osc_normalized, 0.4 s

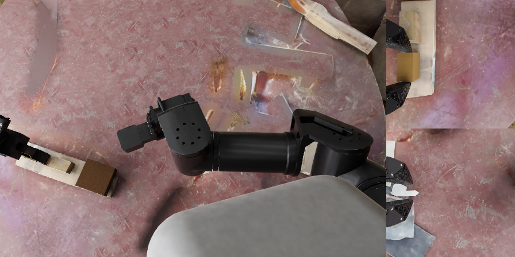R 363 82 14, 0 0 -100, 94 35 0, 24. L 329 463 49, 0 0 -100, 33 94 0, 51. Camera 139 49 854, 31 0 -95, -1 -100 0

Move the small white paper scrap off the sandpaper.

[-0.002, -0.004, -0.009, 0.000, 0.000, 0.000, 0.63, 0.000, 0.000, 0.000, 0.000, 0.000, 0.000, -0.43]
